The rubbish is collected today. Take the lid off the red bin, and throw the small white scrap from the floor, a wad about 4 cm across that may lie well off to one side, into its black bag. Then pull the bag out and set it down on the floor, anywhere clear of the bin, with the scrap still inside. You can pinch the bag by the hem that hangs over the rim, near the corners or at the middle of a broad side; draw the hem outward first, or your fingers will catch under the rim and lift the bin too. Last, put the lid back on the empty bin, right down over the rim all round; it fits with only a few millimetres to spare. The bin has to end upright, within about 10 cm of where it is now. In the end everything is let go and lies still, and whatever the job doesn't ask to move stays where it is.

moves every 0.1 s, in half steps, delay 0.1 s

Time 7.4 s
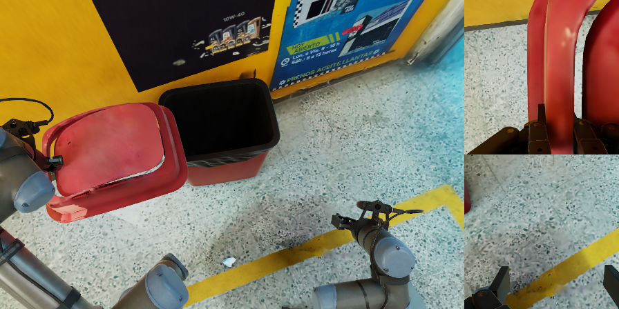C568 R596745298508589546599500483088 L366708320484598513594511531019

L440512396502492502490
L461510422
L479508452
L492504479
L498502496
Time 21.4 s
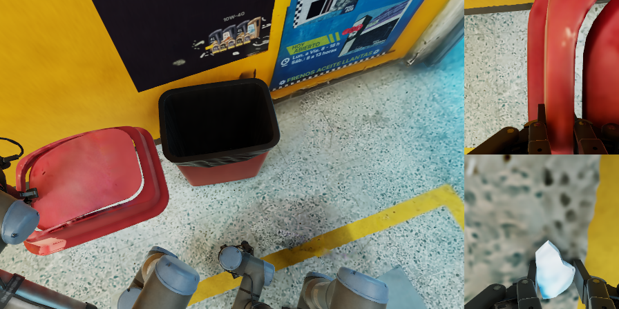C568 R498846268500600500542500409037 L355710301483598514593511536019

hold
hold
R500500500
R500500500
hold
hold
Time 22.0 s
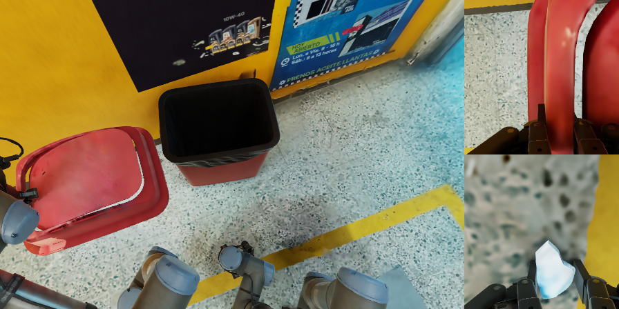C568 R498845267500600500542500409037 L355710301483598514593511536019

hold
hold
R500490500
R500480500
R500452502
R498432504500498500490
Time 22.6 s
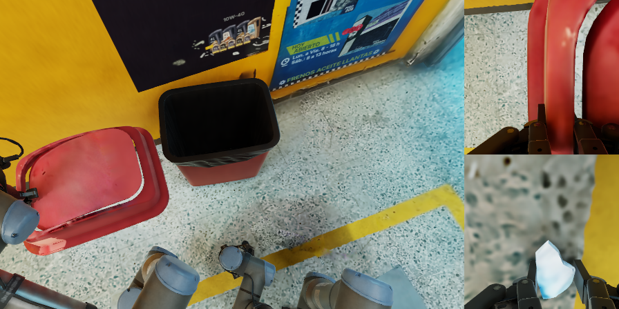C568 R499843267500600500542500409037 L355710301483598514593511536019

R500406522506490497490
R502396540510482495490
R506384556513474495490
R506382560511472495490
R507380562513470495490
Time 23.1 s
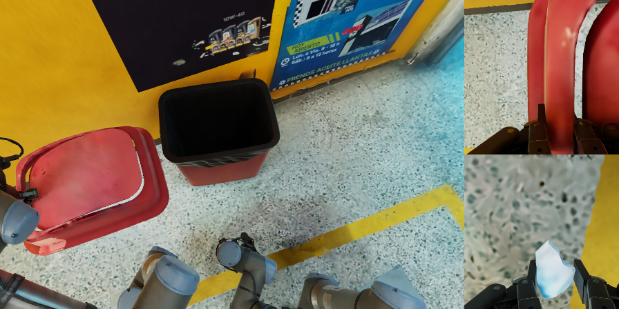C568 R499822274503600506553504415037 L355710301483598514593511536019

R507382564513470493490
R507382562513470493490
R507380562513472493490
R507380562513472495490
R507380562513472495490
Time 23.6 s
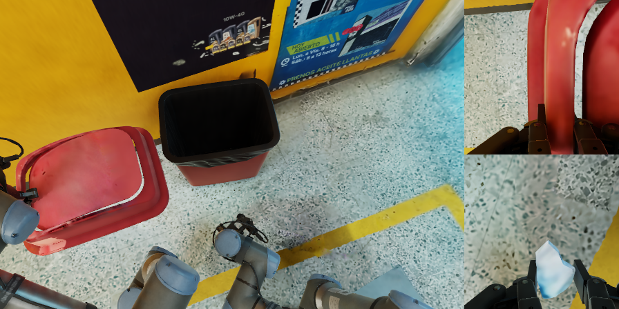C568 R501795288506598517571508430037 L355710301483598514593511536019

R507382564513470495490
R505384564513470493490
R501386566515468492490
R499388566515468492490
R496392571517466492490
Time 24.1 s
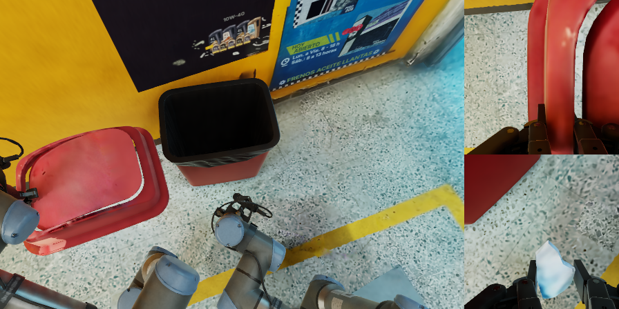C568 R502769303505596529586511450037 L355710301483598514593511536019

R494394573515464490490
R490398576517462490490
R488400576517462490490
R484402578519462490490
R483402580517462490490
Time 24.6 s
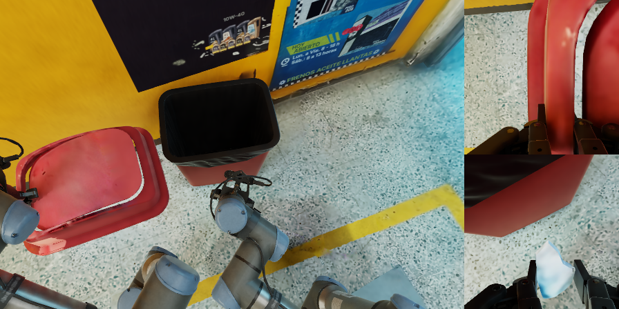C568 R500745319501591543597509478037 L355710301483598514593511536019

R481402581517460490490
R483404580517460490490
R481404581519460490490
R483404580519460490490
R487438552511474495490
